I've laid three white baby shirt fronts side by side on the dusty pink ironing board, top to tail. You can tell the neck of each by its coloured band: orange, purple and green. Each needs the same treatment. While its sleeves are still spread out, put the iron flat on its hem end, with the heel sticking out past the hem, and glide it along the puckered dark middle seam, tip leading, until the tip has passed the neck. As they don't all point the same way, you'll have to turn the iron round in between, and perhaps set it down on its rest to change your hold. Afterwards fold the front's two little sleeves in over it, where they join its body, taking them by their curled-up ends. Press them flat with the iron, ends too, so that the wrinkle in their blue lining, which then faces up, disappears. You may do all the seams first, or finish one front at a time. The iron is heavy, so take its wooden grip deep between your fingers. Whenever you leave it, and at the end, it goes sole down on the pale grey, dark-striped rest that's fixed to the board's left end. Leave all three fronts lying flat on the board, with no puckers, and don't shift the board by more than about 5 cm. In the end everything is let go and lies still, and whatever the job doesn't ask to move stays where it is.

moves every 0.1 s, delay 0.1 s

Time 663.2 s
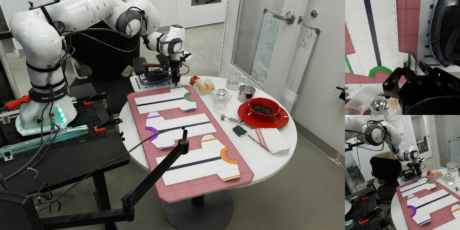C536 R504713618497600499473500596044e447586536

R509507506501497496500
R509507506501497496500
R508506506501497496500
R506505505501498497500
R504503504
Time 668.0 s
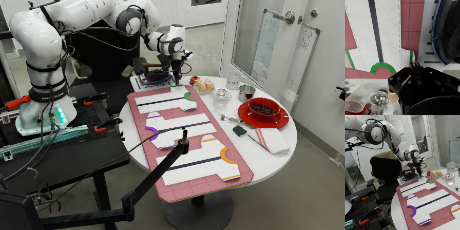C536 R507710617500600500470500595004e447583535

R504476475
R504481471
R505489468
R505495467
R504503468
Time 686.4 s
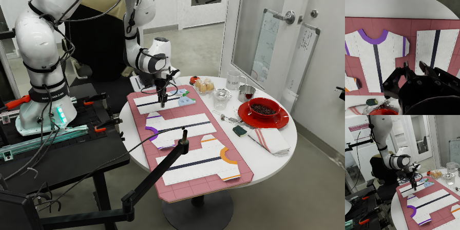C536 R484706552498600500469499595045e450544513

R475504480500502497500
R484507487
R492509492
R496512496
R499512499
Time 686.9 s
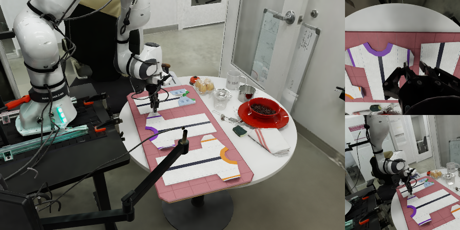C536 R477709546499600499470500595045e448544516

R500512500
R503509502
R504508503
R505508503
R505507503
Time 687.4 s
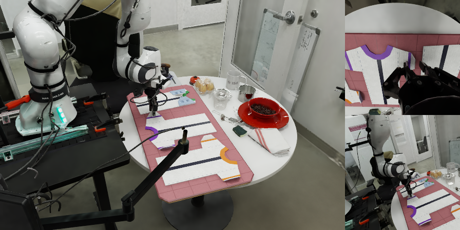C536 R476713546498600500470500595045e449547518

R505507503
R505507503
R505505503
R505503503
R505501504
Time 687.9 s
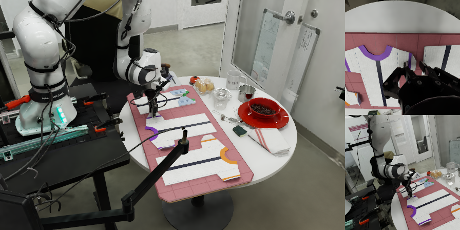C536 R476715546498600500469500595045e450549519

R505500503
R504500503
R502501502
hold
hold
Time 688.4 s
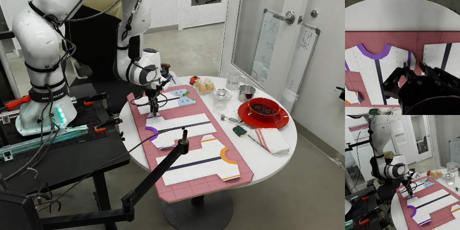C536 R477715547501600500470500596045e449549520

hold
hold
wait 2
R500498497500500501478
R501497494500500501478
R501497494500500501460
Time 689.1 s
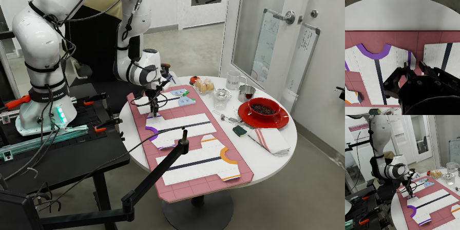C536 R477715546501600500470500596032e449549520

R500497494500500501468
R500497496500500501479
R499497496500500501489
R499497497
R499497497
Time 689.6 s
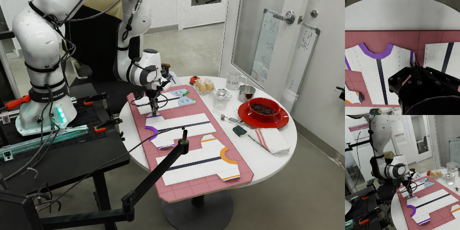C536 R477715546501600500471500596004e450549520

R499497497
R498497498
R497497499
R497497500
R497497500
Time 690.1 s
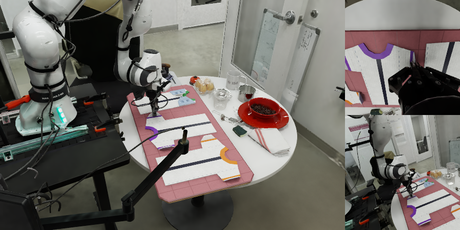C536 R478715545501600500472500596004e450549519

R497492499
R497488498
R499480495
R500475492
R502472486
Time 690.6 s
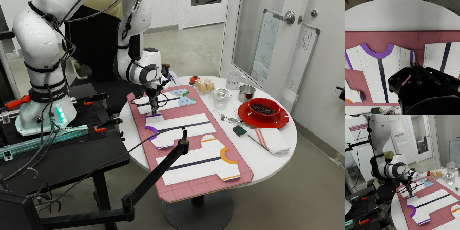C536 R478712545500600501471499596004e450546516

R504471481
R505475475
R506479472
R507487469
R507494469
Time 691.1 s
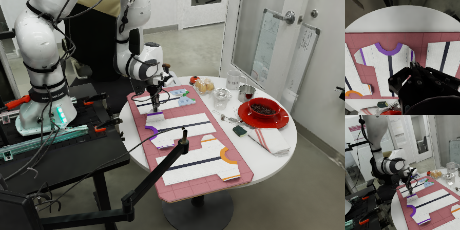C536 R480704536500600500471500596004e449539509

R507503471
R506509475
R505511482
R505513487
R505516490
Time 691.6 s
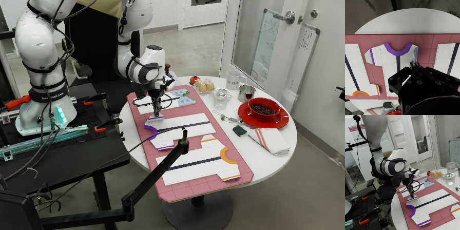C536 R482704527499600499471500596004e451538504

R506514494
R507512497501500499540
R507510499501500499540
R508509501501499498538
R508508502501499498528
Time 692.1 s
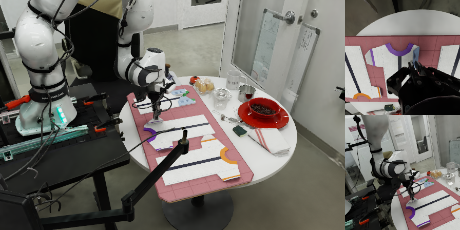C536 R481706525498600499471501596025e452540503

R508508503501499498519
R507508502501500498510
R506506501
R503504501
R501502501
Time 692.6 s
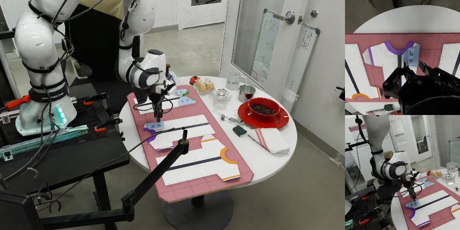C536 R483708525500600500471499596045e453541504

hold
R499498501
R499498500
R500498499
R500489499
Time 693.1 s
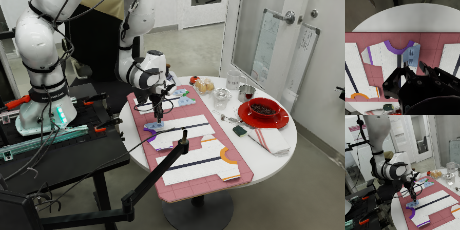C536 R483708526500600500470500595045e453542505

R500480499
R499480499
R497482498
R493487497
R491491496
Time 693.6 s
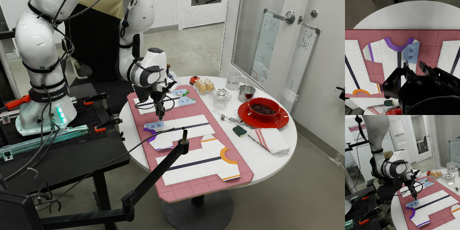C536 R485705527502600501470500595045e452540504

R491493496499501503500
R491493496499501503500
R493493497
R496494497
R498496498
